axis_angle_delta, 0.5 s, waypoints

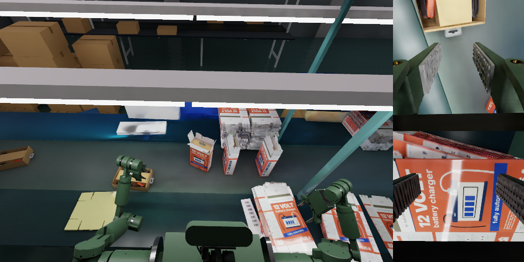R 303 -572 219, -1 9 -100, -99 -15 0, 84. L 546 398 202, 32 -10 -94, 93 -18 33, 39. Camera -75 57 1292, 69 0 -72, 1 -100 1

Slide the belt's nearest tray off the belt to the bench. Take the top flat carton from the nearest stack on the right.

right position: 0.0 0.0 0.0; rotation: 0.22 0.12 0.97 0.1; gripper: 8.5
left position: -2.9 11.6 -5.4; rotation: 0.28 0.86 0.42 12.3; gripper: 4.2
